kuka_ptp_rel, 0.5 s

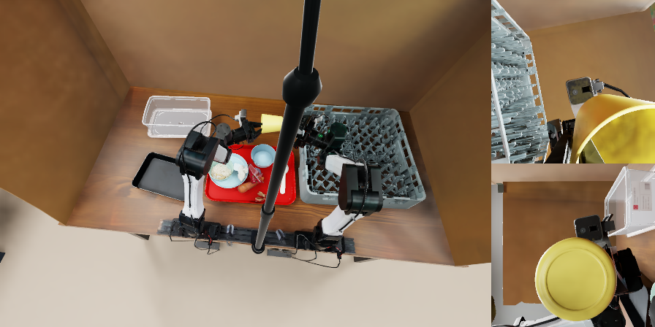R joints 1 97 46 51 -65 90, 390 -85 257, 39 92 0, -2 0 -100, 95. L joints -13 116 48 80 51 -90, 412 8 222, 40 -90 14, -19 7 98, 7. Camera -178 43 992, 47 3 -88, 9 -100 1

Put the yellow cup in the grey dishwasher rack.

R: PTP_REL {A1 4.80, A2 2.48, A3 3.44, A4 -1.51, A5 4.31, A6 -0.61}
R: GRIP(90.7)
L: PTP_REL {A1 0.01, A2 0.00, A3 0.00, A4 0.07, A5 0.00, A6 0.00}
L: GRIP(0.0)
